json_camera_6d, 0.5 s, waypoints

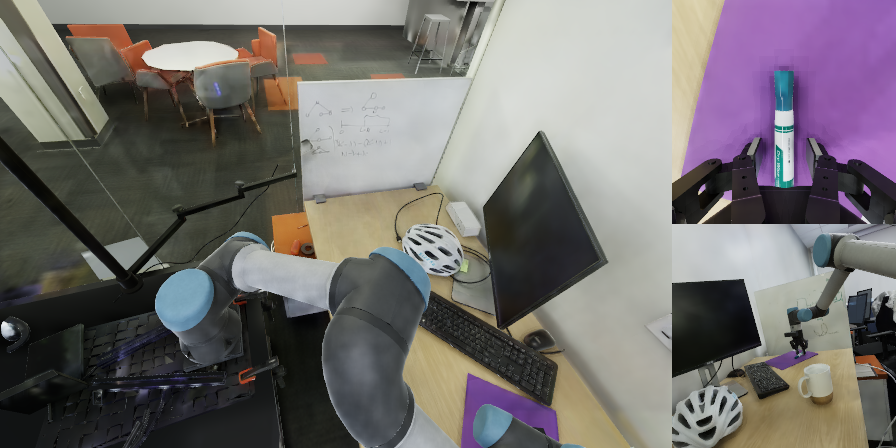R 407 616 667, -5 68 73, 100 9 -1, 40. Camera 913, 5 -68 -74
{"arm": {"position": [0.407, 0.616, 0.667], "rotation": [0.071, -0.731, 0.678, 0.996, 0.087, -0.011], "gripper": 0.040}}

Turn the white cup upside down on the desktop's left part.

{"arm": {"position": [0.408, 0.586, 0.639], "rotation": [0.066, -0.732, 0.679, 0.996, 0.084, -0.006], "gripper": 0.045}}
